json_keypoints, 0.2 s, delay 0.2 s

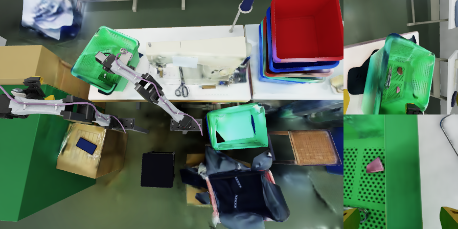R 361 157 126, 54 -7 -84, -41 -89 -19, 68. L 132 481 326, 80 14 -58, 59 -12 80, 93. Camera -116 -205 952, 19 8 -98, 3 -100 -7
{"right": {"points": [296.2, 165.6, 226.5, 378.9, 196.4, 134.1, 342.8, 118.2, 117.4]}, "left": {"points": [35.9, 464.2, 395.0, 165.9, 474.5, 370.5, 98.8, 487.6, 280.6]}}

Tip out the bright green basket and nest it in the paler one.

{"right": {"points": [295.5, 165.0, 228.8, 377.4, 194.9, 136.3, 343.4, 120.5, 119.8]}, "left": {"points": [36.2, 464.3, 395.1, 166.1, 474.6, 370.7, 99.0, 487.7, 280.7]}}
